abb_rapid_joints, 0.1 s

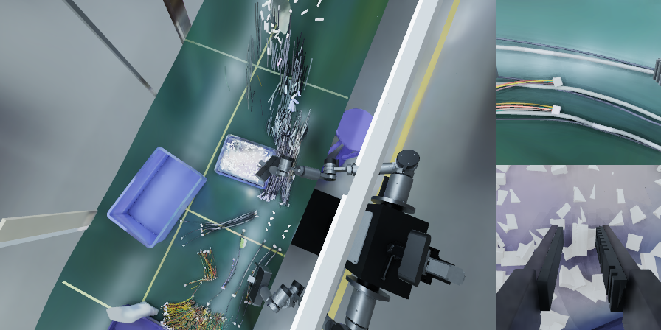R joints 148 -108 -90 -51 -22 89 30, 581 -183 59, 39 -14 -91, -34 -94 0, 20. L joints -110 -85 107 -132 -7 134 -23, 392 401 124, 28 2 -96, 2 -100 -1, 92. Camera 573 20 1331, 6 -13 -99, -92 -39 0
T_ROB_R: MoveAbsJ [147.6,-108.1,-90.4,-51.3,-22.4,88.7,30.2], vmax, fine, tool0;
T_ROB_R: g_MoveTo 19.7;
T_ROB_L: MoveAbsJ [-109.5,-84.7,107.4,-132.5,-7.5,134.2,-23.2], vmax, fine, tool0;
T_ROB_L: g_MoveTo 92.0;

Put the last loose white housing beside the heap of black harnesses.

T_ROB_R: MoveAbsJ [147.3,-108.0,-90.3,-51.0,-22.2,88.1,29.9], vmax, fine, tool0;
